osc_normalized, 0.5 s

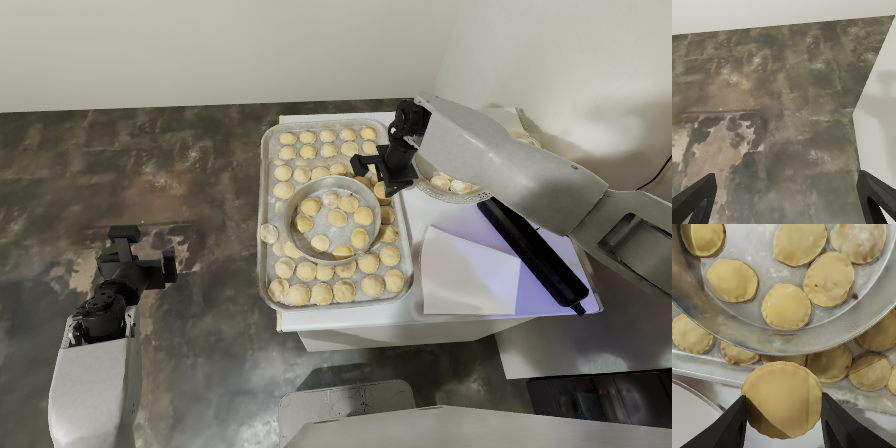R 596 -124 140, -8 16 -98, 99 15 -6, 45. L 477 414 145, 80 7 -60, -2 -99 -13, 89. Base. Head -6 63. Camera 166 52 814, 45 -6 -89, -11 -99 1

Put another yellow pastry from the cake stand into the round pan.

[-0.295, 0.625, -0.116, -0.009, -0.028, 0.619, 0.05, 0.000, 0.000, 0.000, 0.000, 0.000, 0.000, -0.98, 0.000, 0.000, 0.000, 0.000, 0.000]
